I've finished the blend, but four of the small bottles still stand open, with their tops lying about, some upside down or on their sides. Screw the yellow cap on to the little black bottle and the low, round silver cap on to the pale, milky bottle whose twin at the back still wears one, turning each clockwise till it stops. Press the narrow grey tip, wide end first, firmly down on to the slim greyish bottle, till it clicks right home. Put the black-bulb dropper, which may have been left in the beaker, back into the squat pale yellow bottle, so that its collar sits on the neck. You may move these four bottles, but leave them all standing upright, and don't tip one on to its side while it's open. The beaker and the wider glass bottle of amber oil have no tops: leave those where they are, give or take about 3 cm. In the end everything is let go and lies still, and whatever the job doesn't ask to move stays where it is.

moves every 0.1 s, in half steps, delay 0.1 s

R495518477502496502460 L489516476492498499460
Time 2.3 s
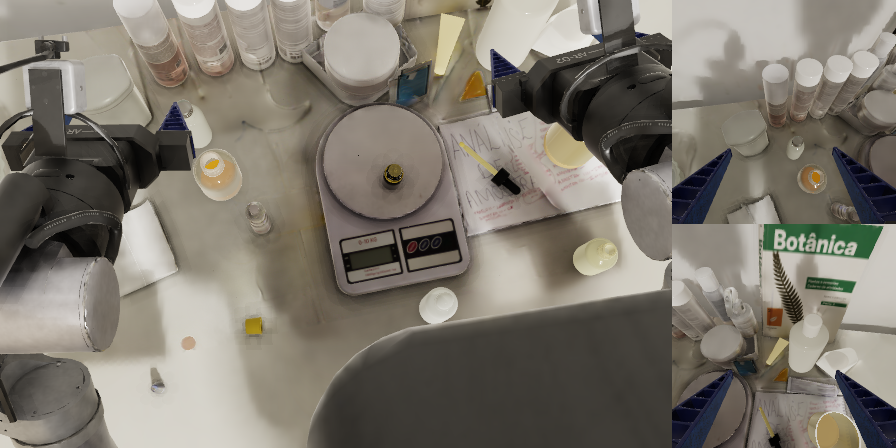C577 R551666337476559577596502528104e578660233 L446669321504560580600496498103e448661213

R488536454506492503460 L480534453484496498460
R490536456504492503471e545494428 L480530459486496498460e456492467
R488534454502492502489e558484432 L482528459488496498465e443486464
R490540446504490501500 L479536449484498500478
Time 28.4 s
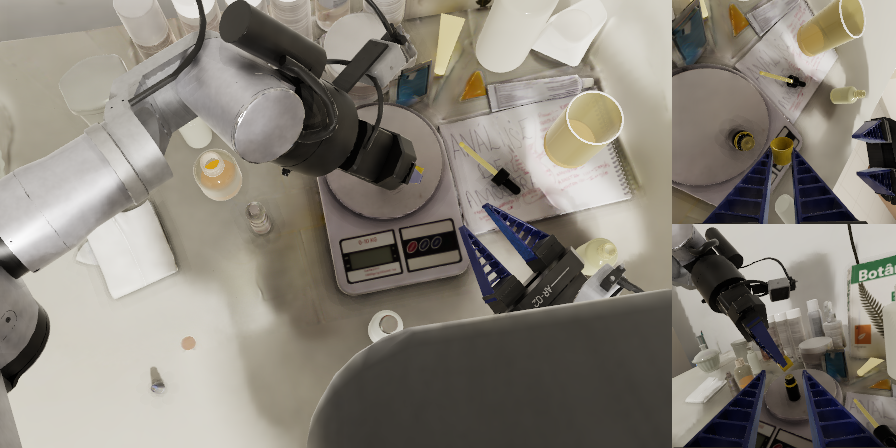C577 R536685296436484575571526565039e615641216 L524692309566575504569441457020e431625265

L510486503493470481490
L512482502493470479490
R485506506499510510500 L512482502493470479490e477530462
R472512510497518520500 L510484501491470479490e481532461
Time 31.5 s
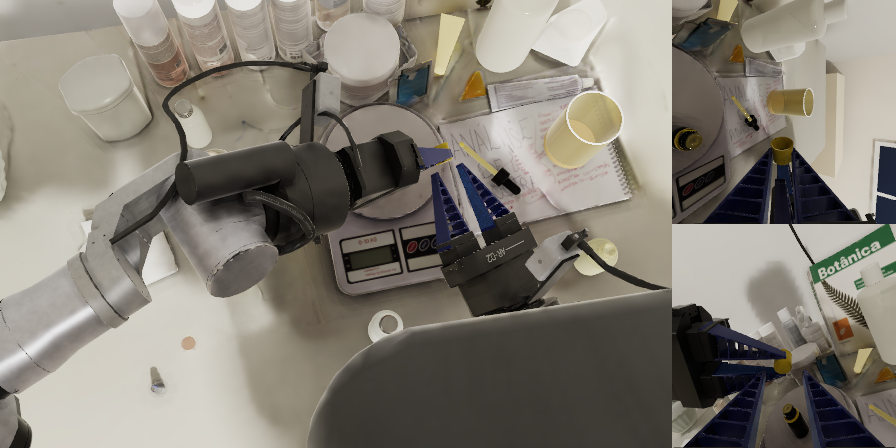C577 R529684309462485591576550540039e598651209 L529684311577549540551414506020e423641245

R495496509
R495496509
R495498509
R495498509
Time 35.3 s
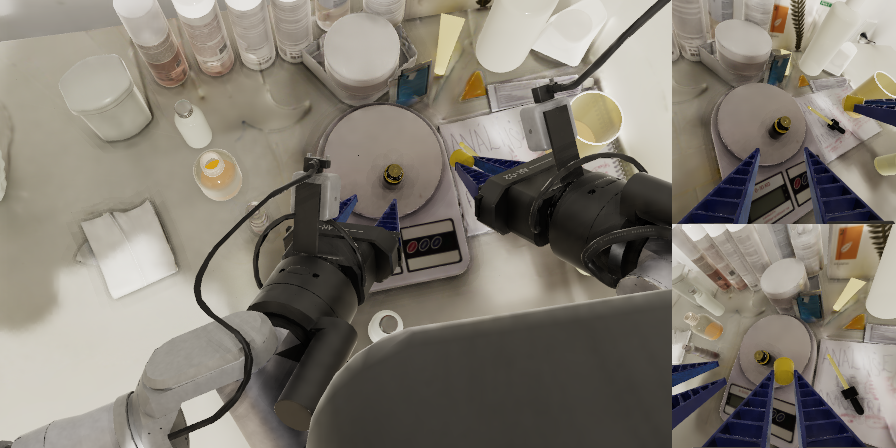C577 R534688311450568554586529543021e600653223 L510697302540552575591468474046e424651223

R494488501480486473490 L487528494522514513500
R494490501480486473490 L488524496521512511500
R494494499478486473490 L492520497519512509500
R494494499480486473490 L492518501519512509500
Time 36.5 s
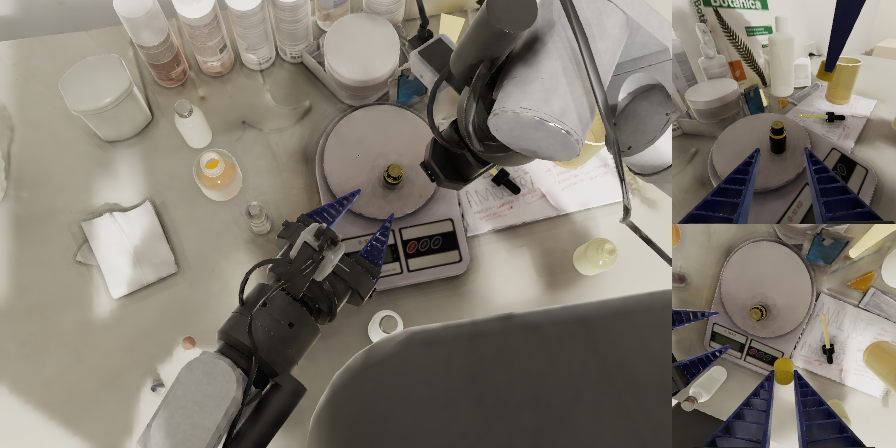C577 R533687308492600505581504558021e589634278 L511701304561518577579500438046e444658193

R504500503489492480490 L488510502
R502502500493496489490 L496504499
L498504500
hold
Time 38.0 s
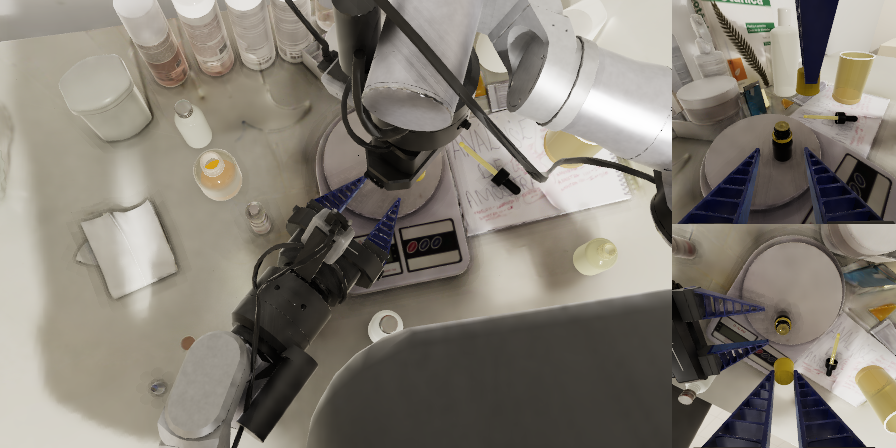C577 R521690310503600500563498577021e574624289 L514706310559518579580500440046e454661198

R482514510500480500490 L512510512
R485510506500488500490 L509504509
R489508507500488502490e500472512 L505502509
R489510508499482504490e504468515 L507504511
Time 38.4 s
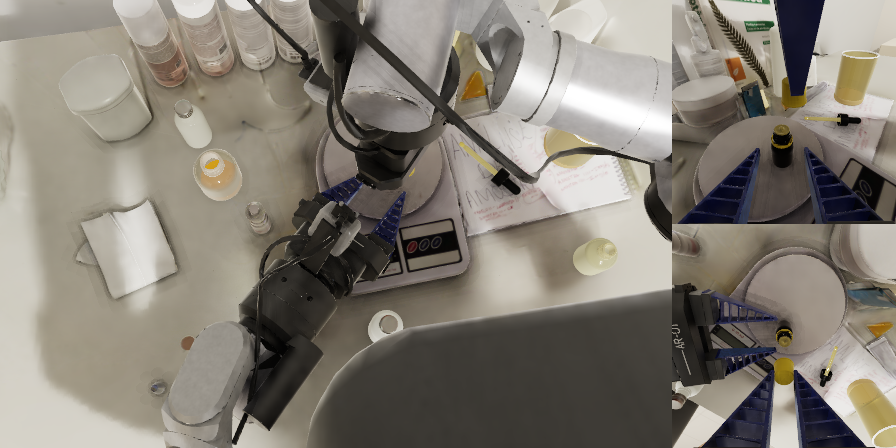C577 R518692311502600500553499584021e572621290 L515708312560519578579500439046e453661201

R498504512502490502490 L505502509e492502515
R499506504500494502490 L503500507e488500514
R497510504500492502490 L505504505
R498508502e499486506 L506502503
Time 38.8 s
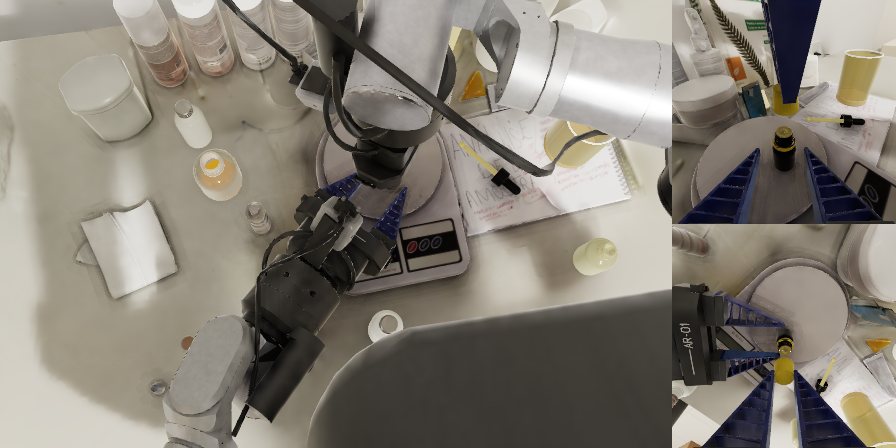C577 R517693313500600501547499588021e572617292 L516708313560519578579500439046e453662203

R498508500e499484506 L505500505
R503506507 L505502507
R504508503 L505502509
R502510500 L505502509e494500515
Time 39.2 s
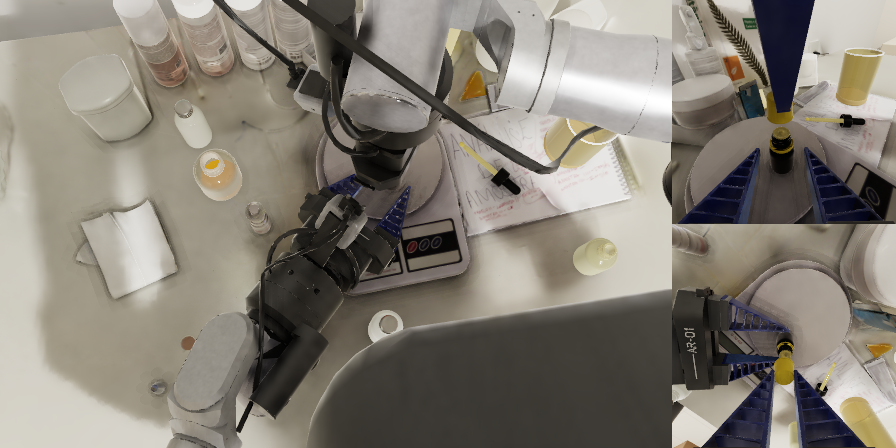C577 R517695313500600501546499589021e572616292 L517709314560519578579500439046e454662204

R500510500 L503500507e488500514
R500510498
R500508498 L500500500500502500460
R500504498e500492502 L500500500500502500460
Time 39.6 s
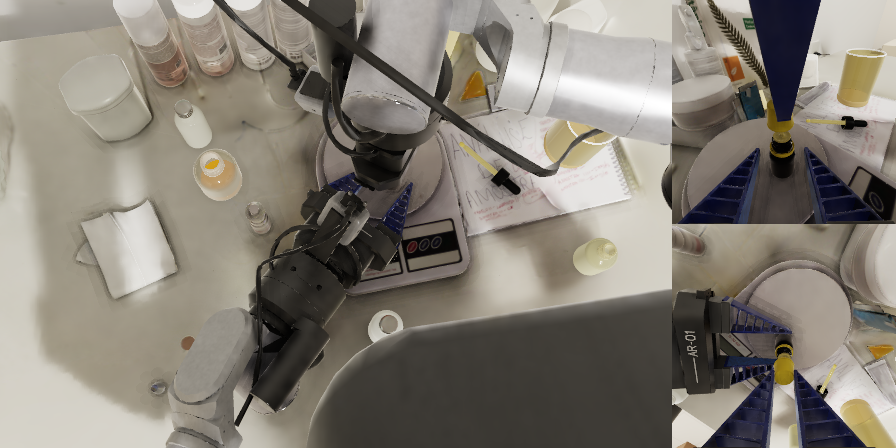C577 R517696313500600501547499588021e572616292 L518709315560518578579500439032e453662206

Re499490504 L500500500500500500468
R503500505 L500500500500500500476
R504500503 L500500500500500500476
L500500500500500500476
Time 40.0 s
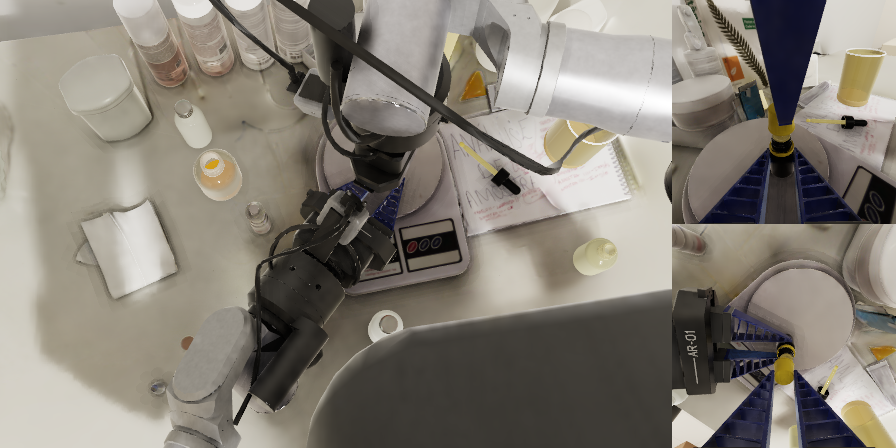C577 R517697313500600501546499589021e572616293 L518709315560518578579500439024e452662206

hold
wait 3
R498504502
R497510504
R500512502
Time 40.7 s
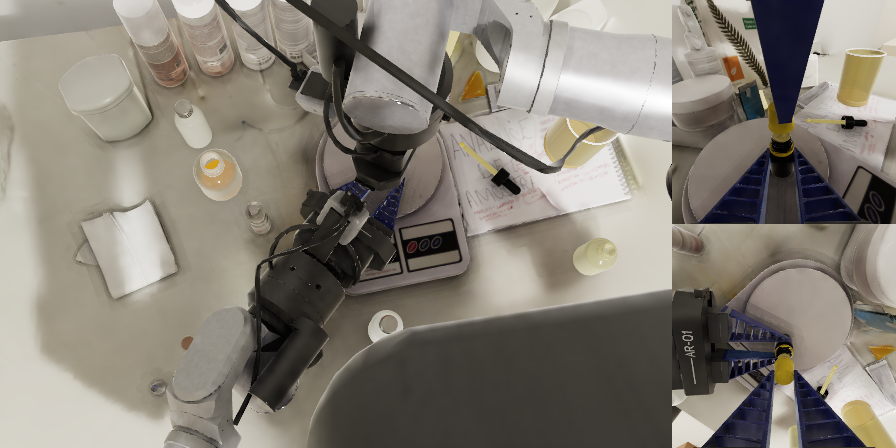C577 R517697313500600501547499588021e572616293 L518709315560518578579500439024e452662206

R500514500
R500514500
R500514500
R500514500
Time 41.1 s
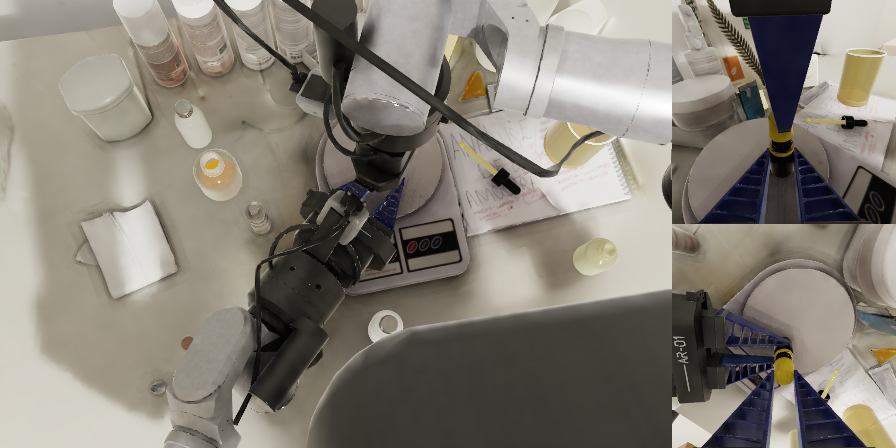C577 R517700313500600500547500588021e572617292 L518709315560518578579500439024e452662206

R500514500
R500514500
R500514502
R500512502
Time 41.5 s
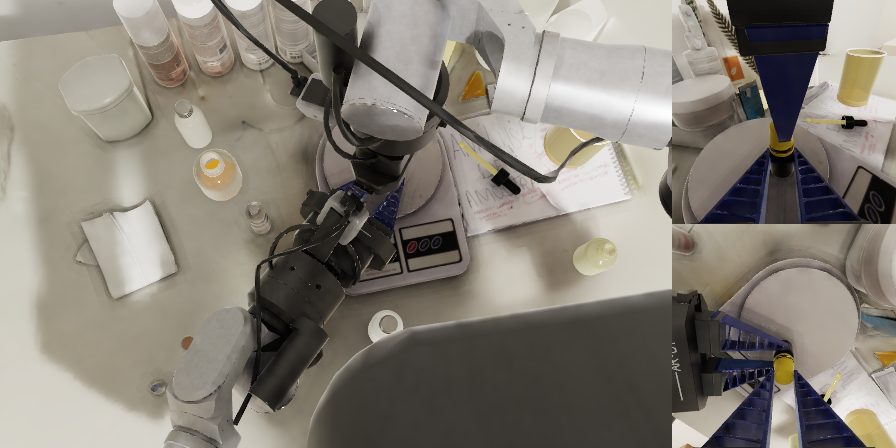C577 R517702313500600500547500588021e571618292 L518709315560518578579500439024e452662206

R500508502
R500500500
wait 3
R500502500500526500490
R500502500500554500490
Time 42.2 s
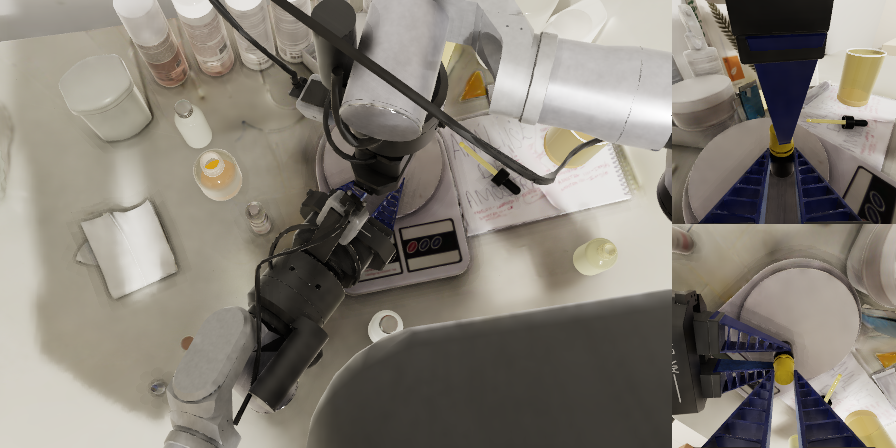C577 R517702313500600501554499584021e571618292 L518709315560518578579500439024e452662206

R500502500498560500490
R500504500498560500490
R498506500500560500490
R498506500500560500490
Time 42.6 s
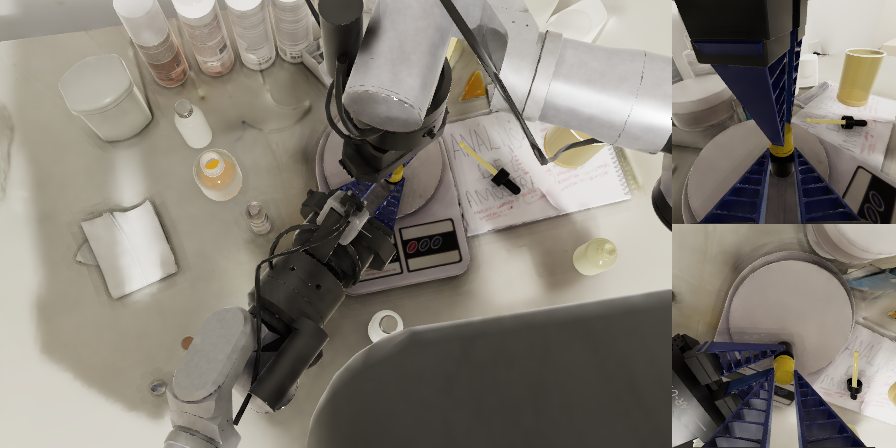C577 R517702313501600500586499551021e571620291 L518709315560518578579500439024e452662206

R500504500500560500490
R500502500500560500490
R498502500500560502490
R498502500500560502490
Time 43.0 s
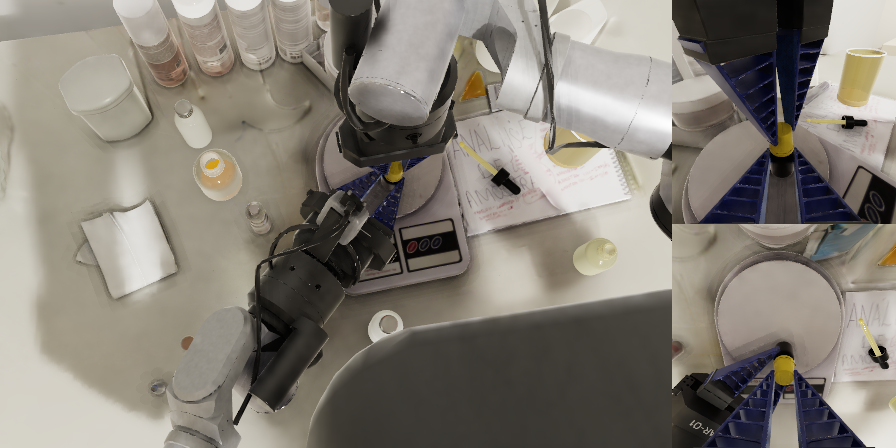C577 R516702313501600500600499507021e573622290 L518709315560518578579500439024e452662206

R498502500500560500490
R500502500500560500490
R498500500500560502490
R500500500500500500490
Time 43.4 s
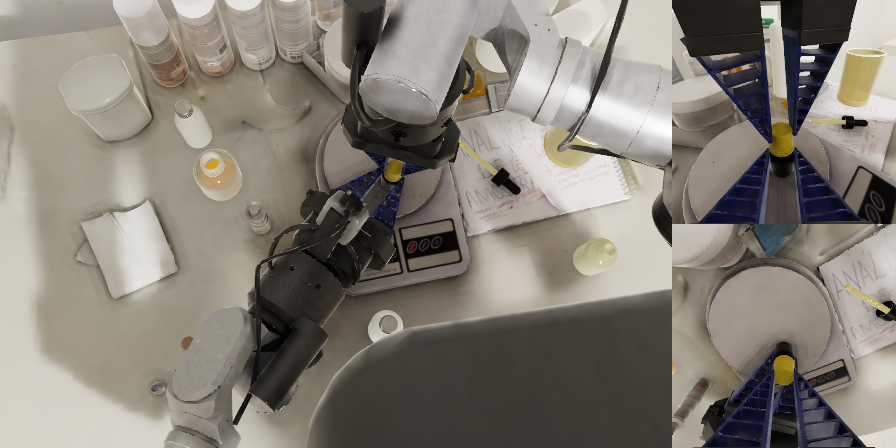C577 R516702313500600500592499461021e574624289 L518709315560518578579500439025e452662206

R500500500500500500490
R500500500500518500490
R500500500500506500490
hold
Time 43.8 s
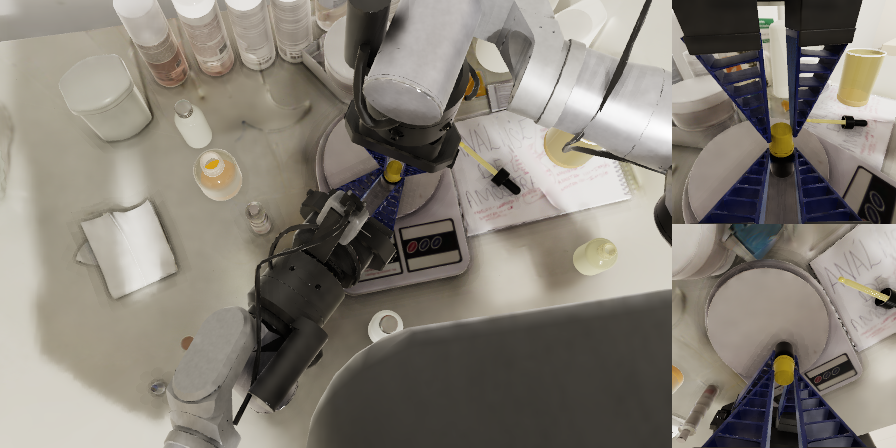C577 R516702313500600500592499461021e575624289 L518709315560518578579500439025e452662206

hold
R500500500500486500490
R500502500500472500490
R500504500500468500490
R500504500500468500490
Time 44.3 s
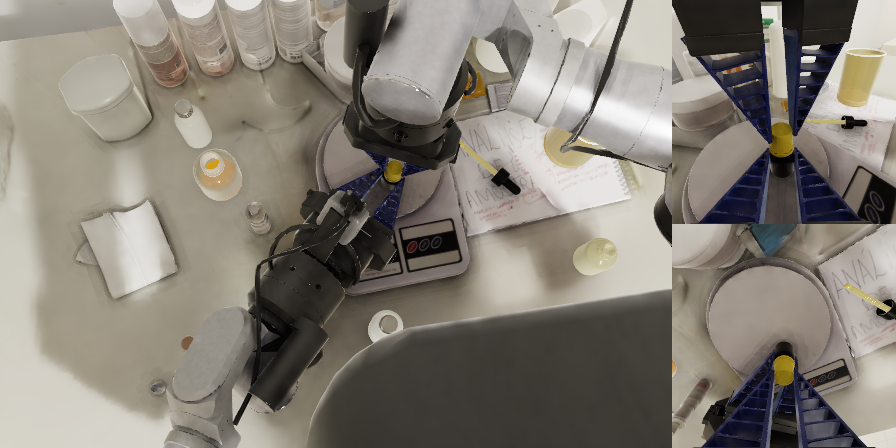C577 R516702313500600500597500477021e574624289 L518709315560518578579500439025e452662206

R500504500500482500490
R500504500
R500504500500520498490
R500504500500540498490
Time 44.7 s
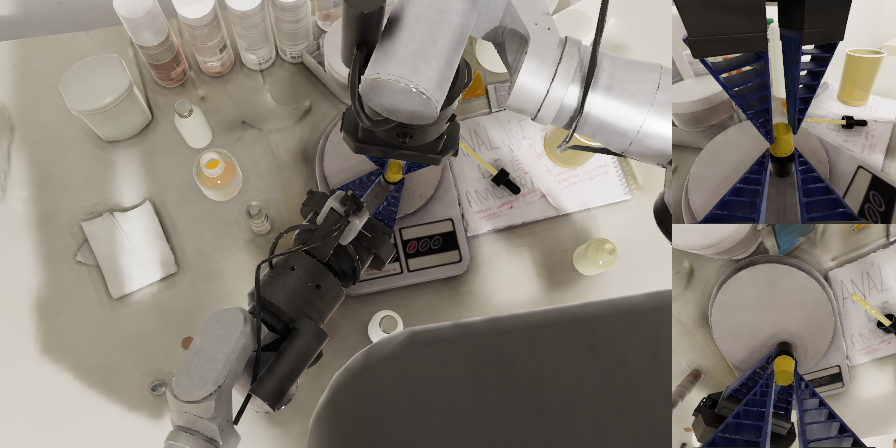C577 R516702313501600500598499478021e574624289 L518709315560518578579500439025e452662206

R500502500500544500490
R500502500500544500490
R500502500500546502490
R500500500500500500490
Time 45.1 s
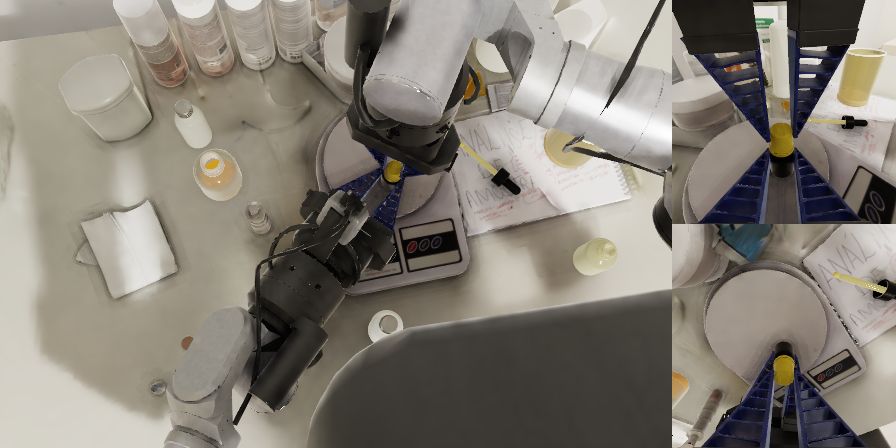C577 R516703313501600500584499446022e575625288 L518709315560518578579500439025e452662206

R500500500500500500490
R500500500500514500490
hold
hold
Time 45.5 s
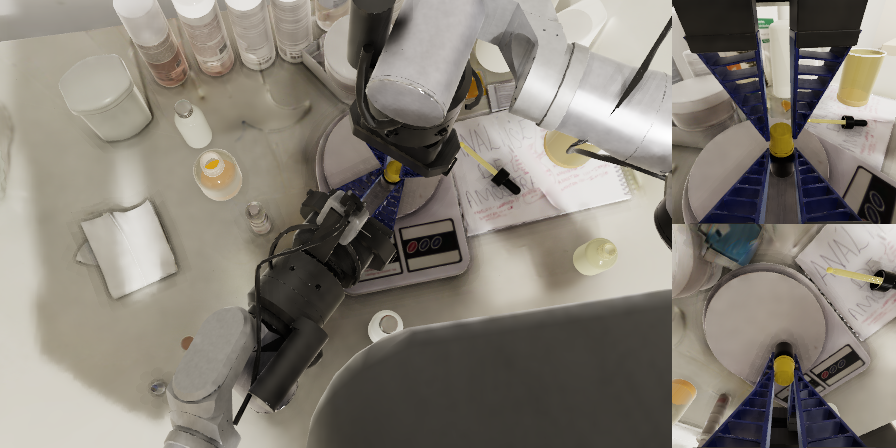C577 R516703314501600500584499446021e575625288 L518709315560518578579500439025e452662206

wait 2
R500500500500512500490
R500500500500524500490
R500500500500528500490
R500500500500528500490
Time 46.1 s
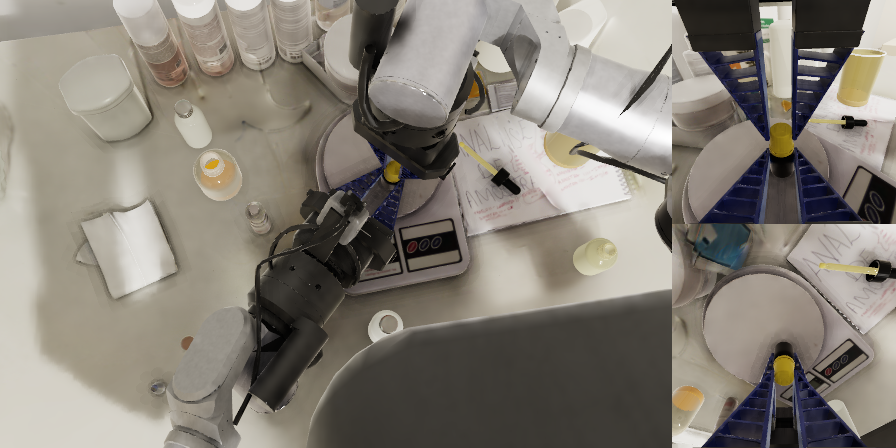C577 R516703314501600499576499435021e576626287 L518709315560518578579500439025e452662206

R500500500500526500490
R500500500500526500490
R500500502500528500490
R500500502500528500490
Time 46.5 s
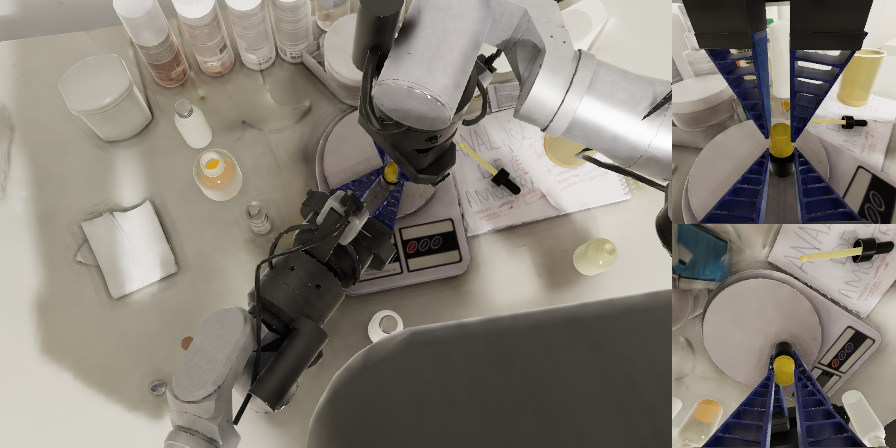C577 R516703314500600499561499420021e577627287 L518709315560518578579500439025e452662206

R500500502500514500490
hold
hold
hold
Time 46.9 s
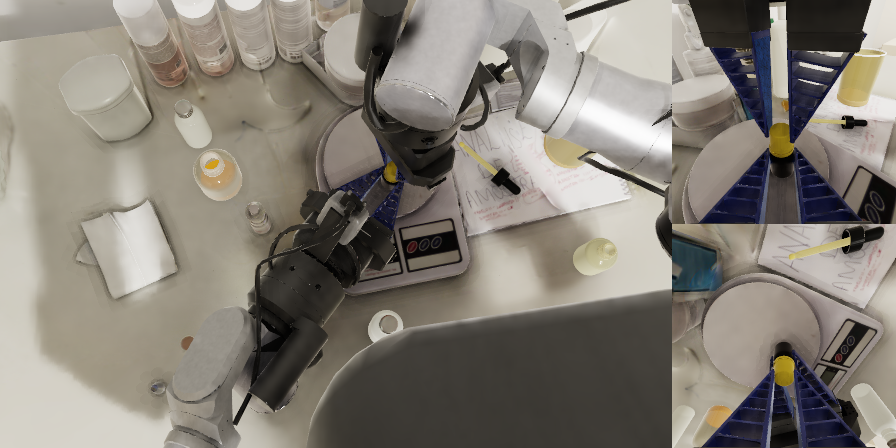C577 R516703314500600499555499417021e577628286 L518709315560518578579500439025e452662206

R500500500502516500490
R500500500502532500490
R500500500500536500490
R498500500500536500490
R498500500500536500490
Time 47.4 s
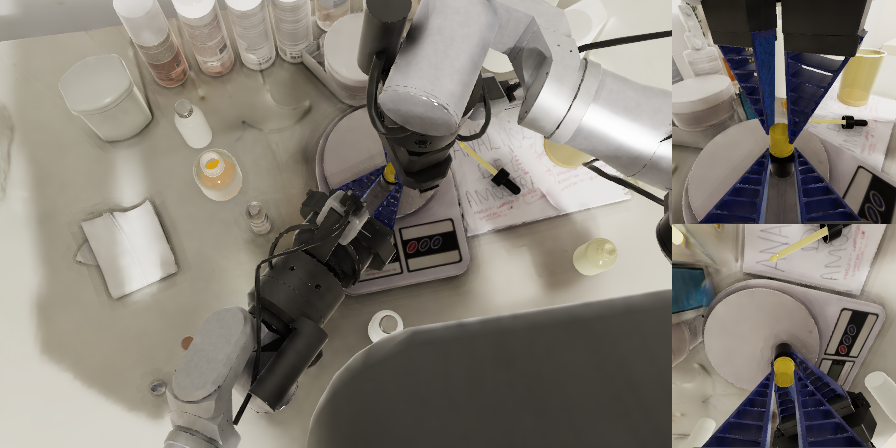C577 R517703314501600499532499405021e578629285 L518709315560518578579500439024e452662206

R498500500500536500490
R498500500500536500490
R496500499500536502490e506496501
R496500499500536502490e506494503
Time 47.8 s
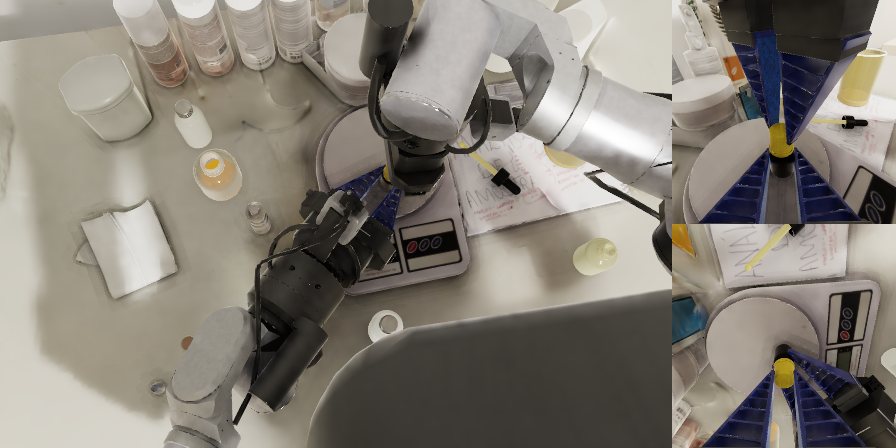C577 R517703314501600499504499400021e578631284 L517709315560518578579500439025e452662206

R496500501502536500490
R496500501502536500490
R496500501500536500490
R496500501500520502490
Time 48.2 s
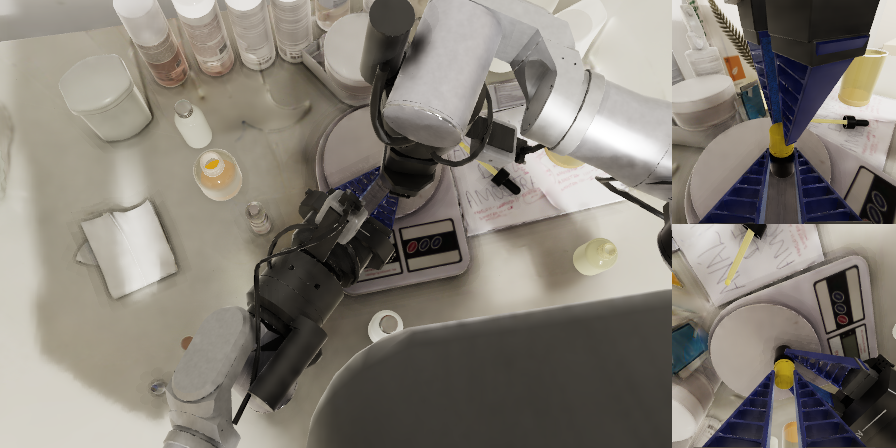C577 R517703314501600499477499403020e579631284 L517709315560518578579500439025e452662206

R496500501
R496500501
R496500501
R496500501
R496500501
R496500501
R496500501
R496500501502500500517
R496500501502500500517
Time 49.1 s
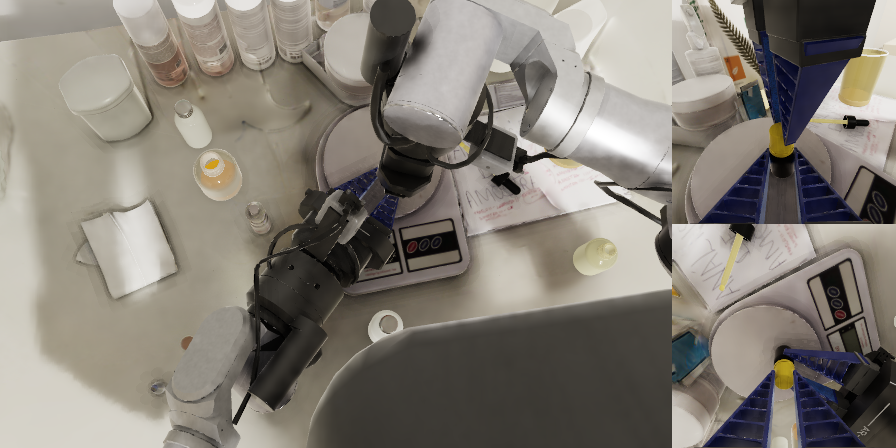C577 R517703314501600499475499403022e579632283 L517709315559518578580500439025e452662206

R496500501502500500513
R497500495
hold
hold
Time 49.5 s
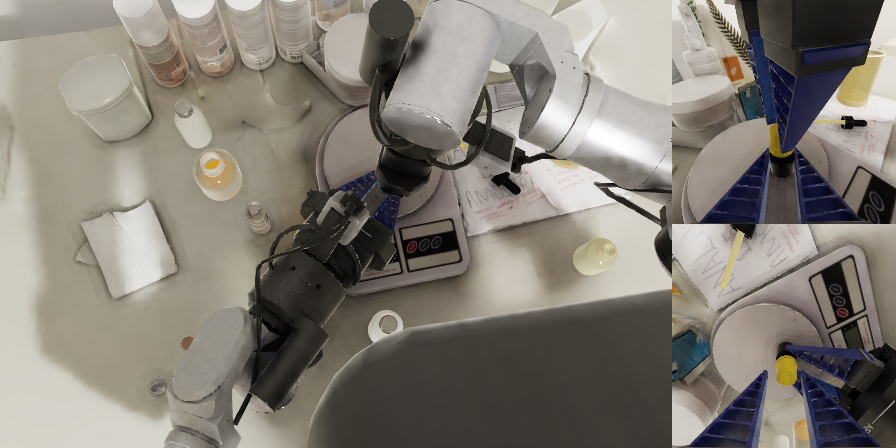C577 R517703314501600499475500403035e579631284 L518709315560518578579500439025e452662206

hold
R508474499500502500500 L500500500500500500524
R516450500500506500500 L500500500500500500524
R541474510506518499500 L482490483500500500519
R560510506508526497500 L465478465
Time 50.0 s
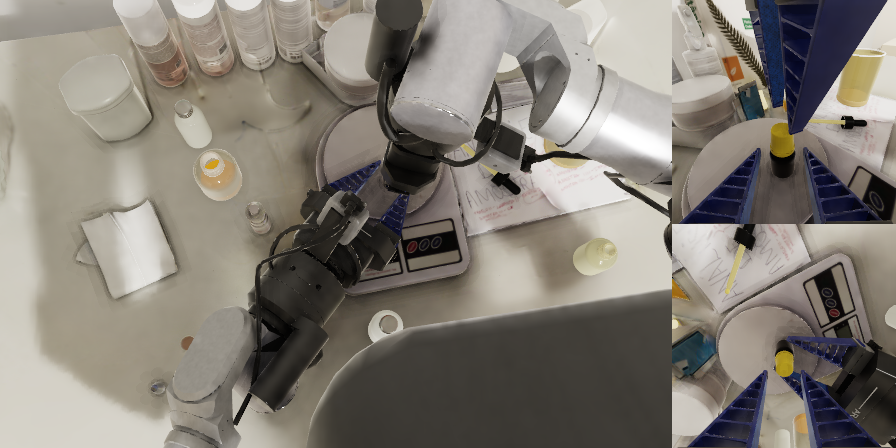C577 R520697315501600501469501405035e582630283 L516708314560518578579500439047e449661204

R559524500505522497500e554494488 L467480463
R550520501504520499500e548488491 L465486461489498507500
R558522502507522497500 L452492455478498513500
R553522499505520497500 L462486458482502514500
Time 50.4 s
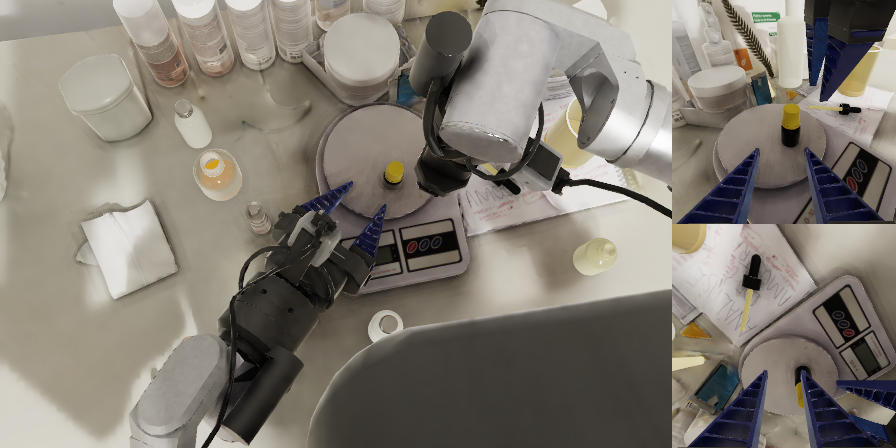C577 R532702315503600505453506412035e592630281 L506707305557529577581499441047e434656202

R542516500502516498500 L467486461484502512481e404450535
R536512503504514499500 L460492456480500513481e417446529
R534512503504512499500 L459492460480500513490
R528510502502510500500 L461490460482500514500
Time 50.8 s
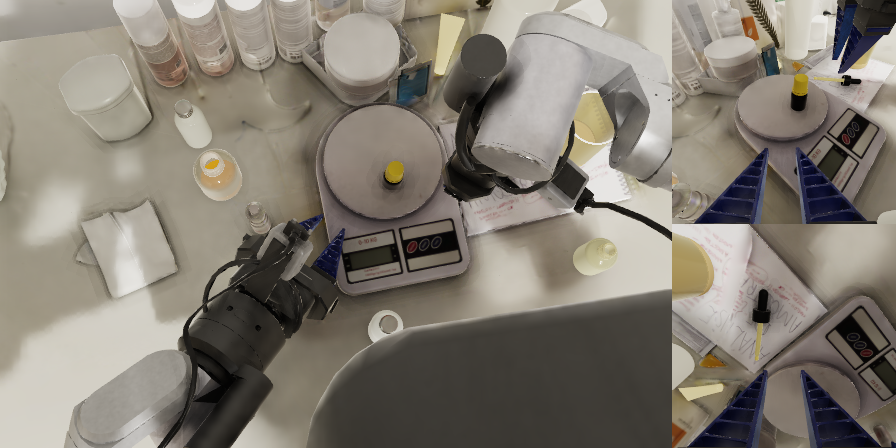C577 R540705315505600507444508417035e597631277 L496706296552545572582498442029e414645208

R526508504502512498500 L454496457480498515500
R522506503504510499500 L459498460480498511500
R520506501502506498500e517490496 L459498462482500512500
R520506503502506500500e514488498 L452502457482500516500
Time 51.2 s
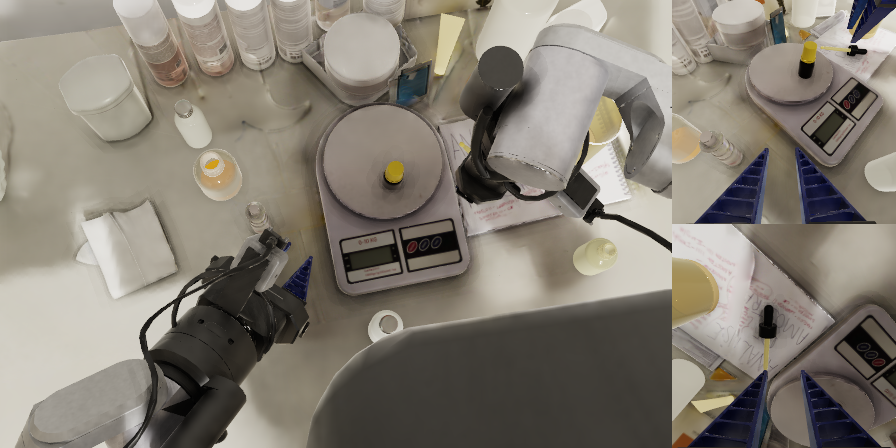C577 R544707315506600508439510421035e600631275 L486706287546561565583498444029e404634213

R518506503502506498500 L449502458481500518500
R514506500 L451504459482500516500
R512504500500504500500 L449506460482500516500
R514504500500506500500 L449508458481498518500
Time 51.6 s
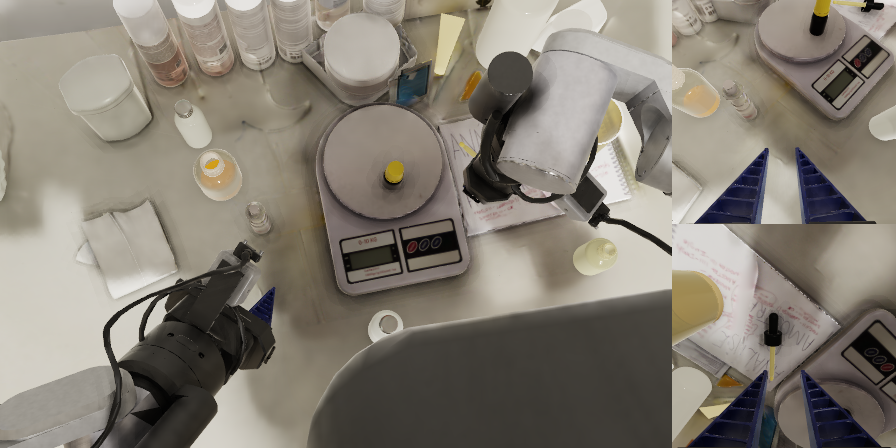C577 R546708315507599508437511423035e602630275 L475708278536575555583500445029e398625215

R512502502 L449506458483498518500e486468498
R510502503502502498500 L450508456482500516500e486468496
R510502503502504498500 L447508458482498516500
R510502501 L447506458477496517500
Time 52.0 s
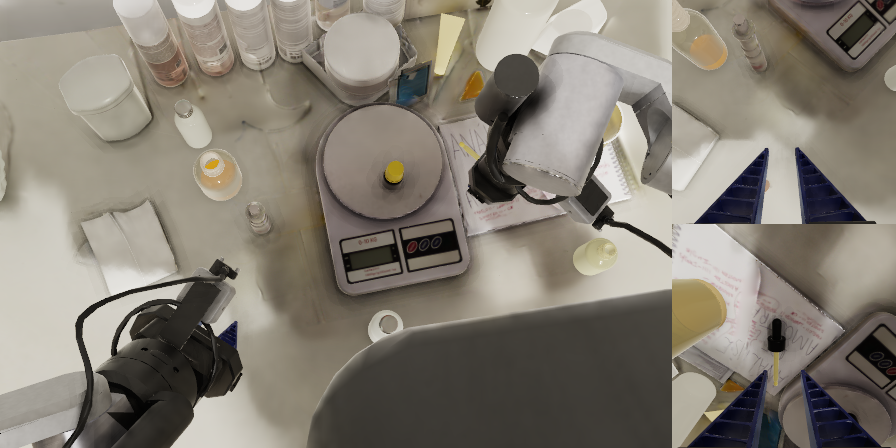C577 R548708315507599509435511425035e603630274 L463710269525586545584503446029e395618216

R512502502500504500500 L450506454469496518500
R514504502 L455502461469496516500
R512504502502504500500 L460498466472494514500
R508502501 L477498480482496510500
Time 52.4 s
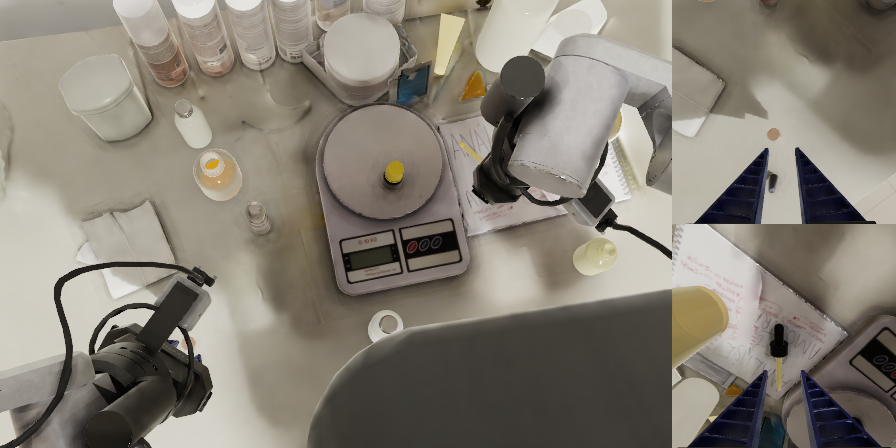C577 R550709315508599509433512427035e604630273 L453711259513596523586501449029e394613220

R504498503 L482498487487498508500
R504498503 L479500479483496508500
R504498503 L483500490489498505500
L485500492491498505500
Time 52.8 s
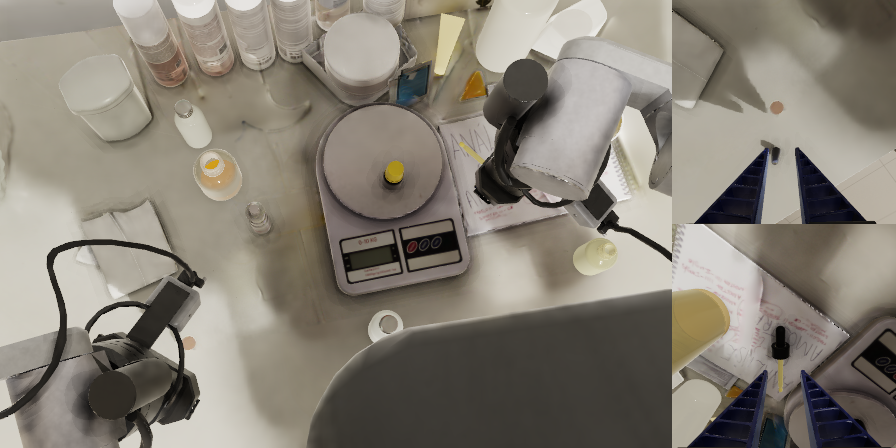C577 R550709315507599509433512427035e604630273 L450711255508599514587500451029e394612223

L482500487489498507500
L489500494493498505500
L492500497493498503500
L491500493492498503500
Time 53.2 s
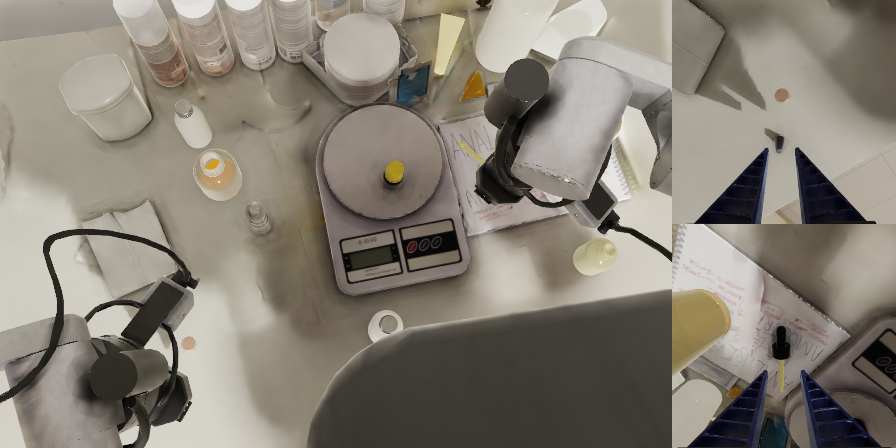C577 R550709315507599509433512427035e604630273 L447711252505600507588499452029e394612225

L492500499
L496500499498500502500
L495500495495500503500
L493500495495498503500
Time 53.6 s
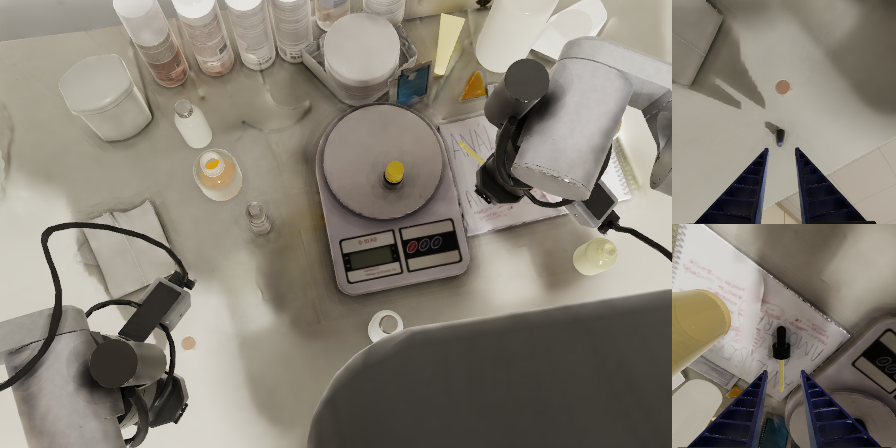C577 R550709315507599509433512427035e604630273 L446711251502600504588500453029e394612226

L493500495495498503500
L493500495493498503500
L495502495494500501500
L496500499
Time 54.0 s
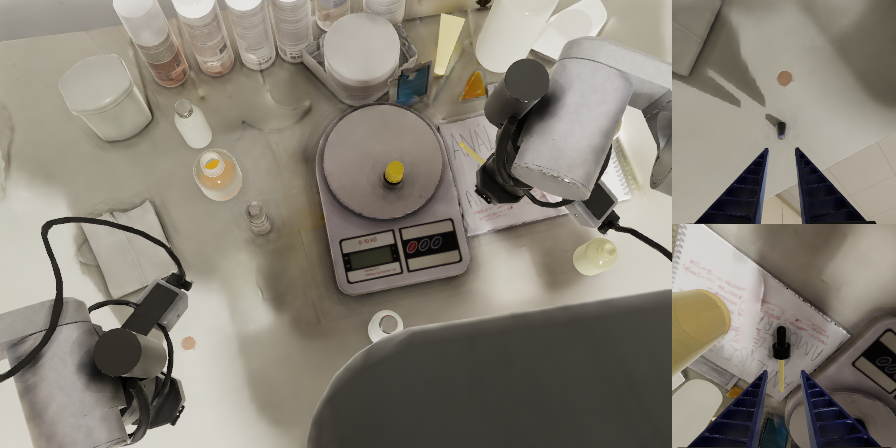C577 R550709315507599509433512427035e604630273 L445711250501600499589499454029e394612226

hold
hold
hold
R504514503 L498514502
R507528505 L498528500
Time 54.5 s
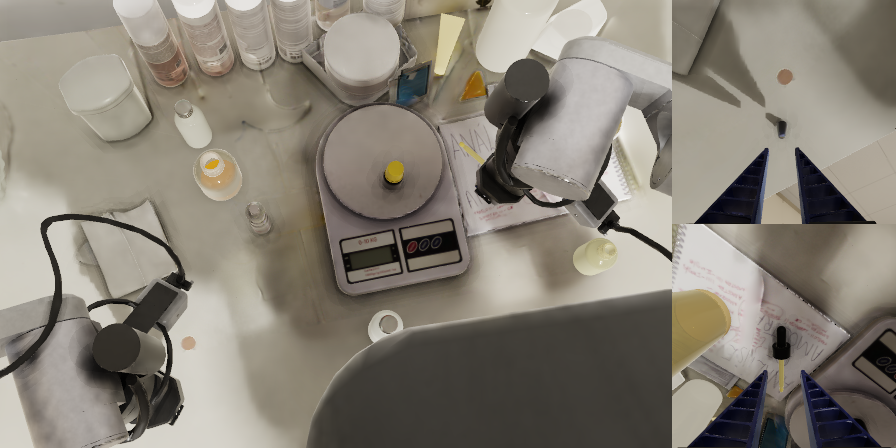C577 R550709316507599510433512427035e604630273 L444712250501600500588499453029e395612227

R506524499 L501522496
R503520496 L501518496
R502522500 L500522498
R502518498 L501516496
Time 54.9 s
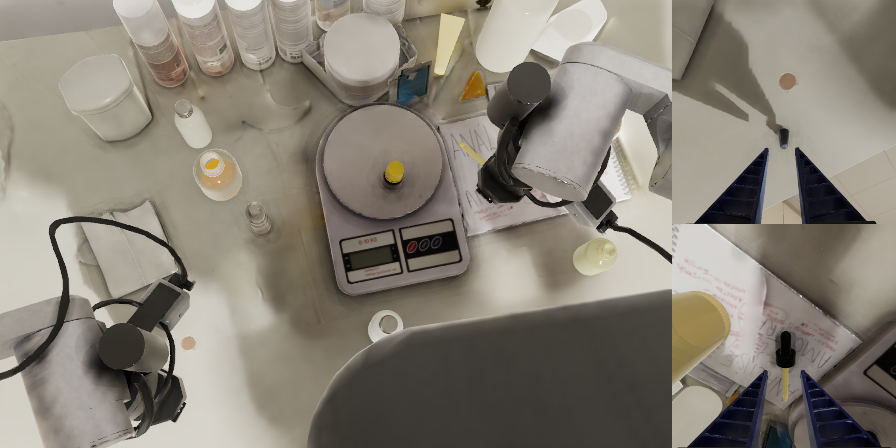C577 R552714317507599510432512427035e604631272 L444716250501600500588499453029e395615227

R501514496 L501512496
R500516498 L500514498
R501512496 L501510496
R501510496 L501508496
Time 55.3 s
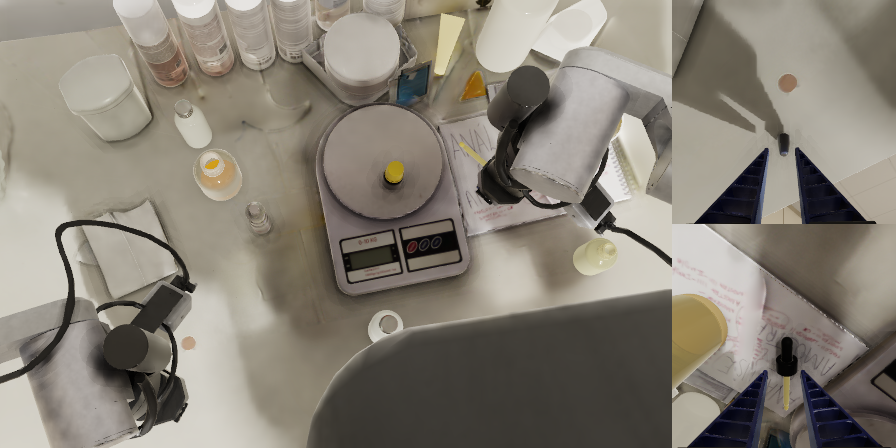C577 R552716317507599510432512427035e604632271 L444718250501600499589499453029e396616227

R498512498 L500510498
R498514498 L501512496
R498512498 L500512498
R501512496 L503512496
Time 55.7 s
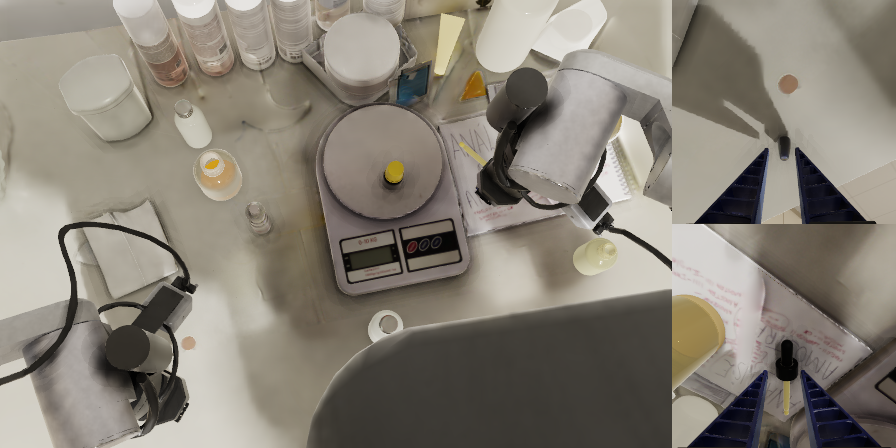C577 R552718317507599510432512427035e603633271 L444720250501600499589499453029e396617226

R501514496 L500510498
R499510496498500498465 L501506496500498500471
R498504498498500500465 L500504498500500500471
R498502498500500500479 L503502496500500500486
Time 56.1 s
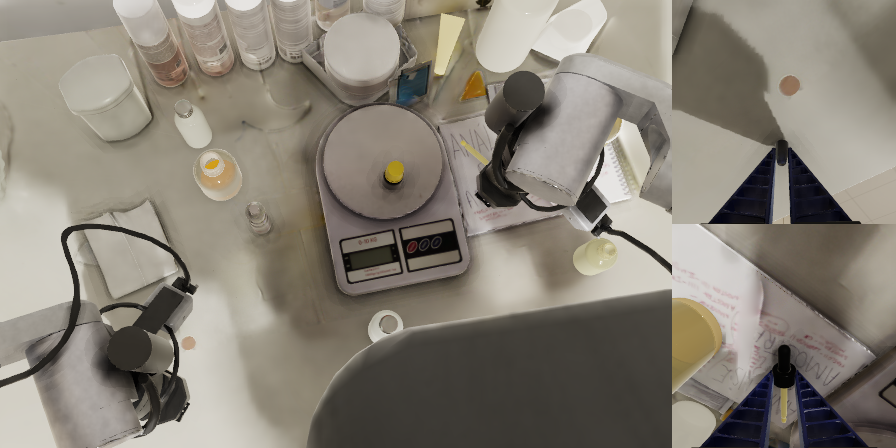C577 R552719317508599509432512427022e603633271 L444721250500600500589500454014e397618226

R500502500500500500479 L503502496500500500487
R500502498500500500479 L503502496498500500487
L503502496498500500487
L503502496
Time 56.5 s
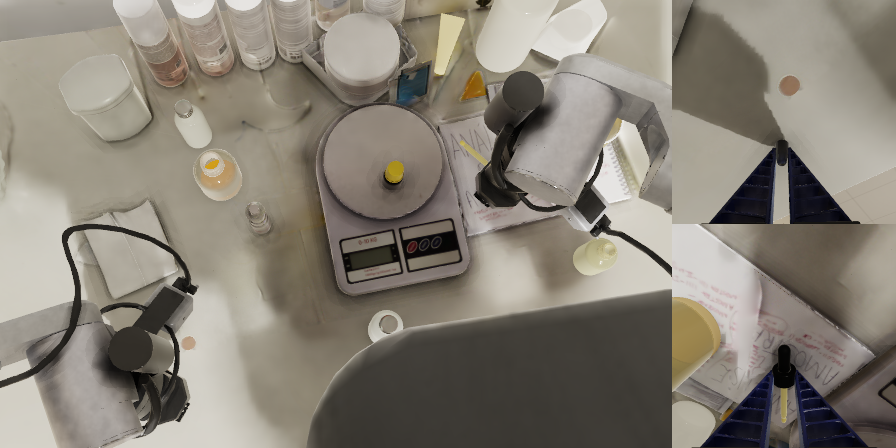C577 R552719317508599510432512428022e603633271 L444721250500600500589500454014e397618227

L503502496
L503502496
L503502496
L503502496
L503502496
L503502496
L503502496
R507478495505494497490 L510478514
R515458492509488493490 L518454531
R520460491511484492490 L531454555504502501490
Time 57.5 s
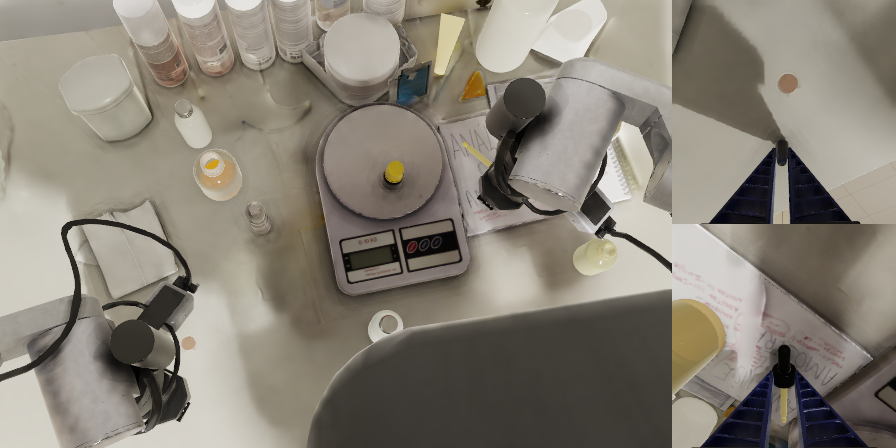C577 R554715316510599513436516425022e605632270 L445717252500600498589499454014e398618229

R522474485514482490490 L536468558
R523482481514482490490 L542474559502500502490
R512488488507490495490 L521484539
R514488490507490493490 L523484540
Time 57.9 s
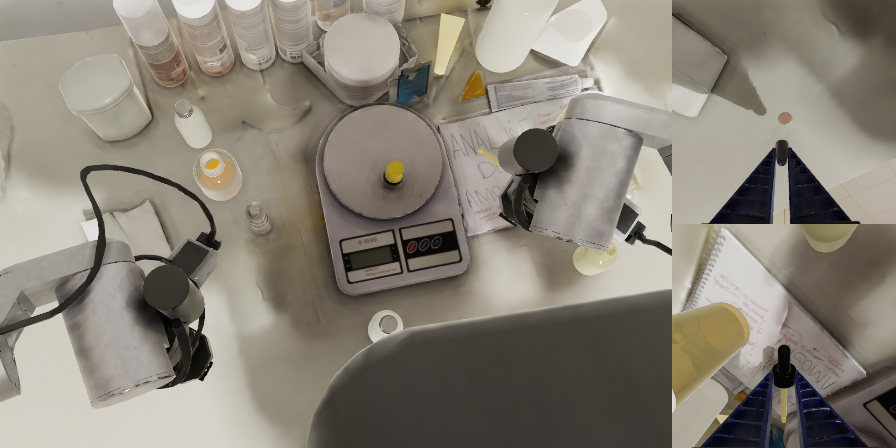C577 R558711313514596522445526420022e611629268 L452711263499600500588501453014e402620238

R522482489514484490490 L527478548500500502490
R523482481514482490490 L537472564
R512488486507490495490 L523482540
R512488488507490493490 L521482537e521510523
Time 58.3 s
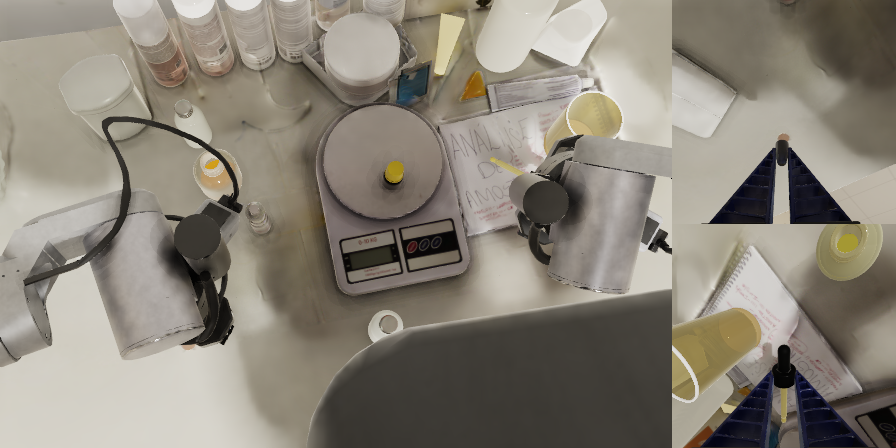C577 R562708311517593532455536418022e615627265 L457707272498600500588502453014e407621246

R522482489514484490490 L528476546e529510534
R525482481514482490490e526494473 L538468562
R514488486507490495490e515498482 L521480539
R514486486509488493490 L521480537
